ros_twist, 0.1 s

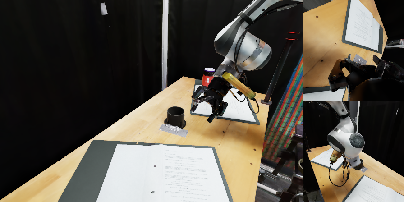R 542 133 99, 17 62 -76, 62 53 57, 88. Camera 358 661 474, 55 -67 -50, -77 -63 -1

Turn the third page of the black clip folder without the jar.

twist: {linear: {x: -0.084, y: 0.114, z: -0.022}, angular: {x: 0.23, y: -0.01, z: -0.03}}
gripper: {position: 0.088}
